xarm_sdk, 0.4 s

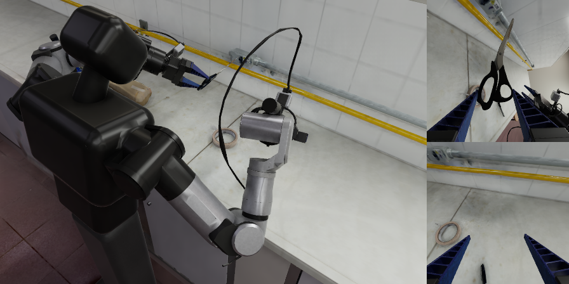R 437 -322 177, 78 22 -59, 26 -96 -1, 103. L 473 23 195, 55 -73 -40, -7 -52 85, 66. Camera -342 -653 907, 57 44 -69, 61 -79 0
right.set_servo_cartesian([436.8, -321.6, 177.0, -178.9, -53.8, 14.4])
right.set_gripper_position(850)
left.set_servo_cartesian([473.3, 23.3, 195.3, 115.4, -20.0, 27.9])
left.set_gripper_position(546)

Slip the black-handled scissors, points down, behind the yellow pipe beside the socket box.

left.set_servo_cartesian([522.8, 56.9, 239.2, 106.4, 3.0, 51.4])
left.set_gripper_position(209)
